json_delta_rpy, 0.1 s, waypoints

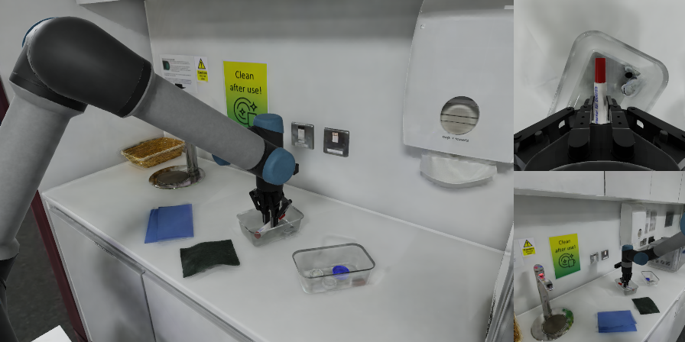R 670 -1 43, 0 -1 -100, 11 -99 0, 17. Camera 45 -556 573, 66 63 -41, 68 -73 -3

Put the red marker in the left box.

{"arm": {"position": {"x": 0.2, "y": 0.0, "z": -13.4}, "rotation": {"roll": 0.1, "pitch": -0.1, "yaw": -0.2}, "grip": 0.00}}
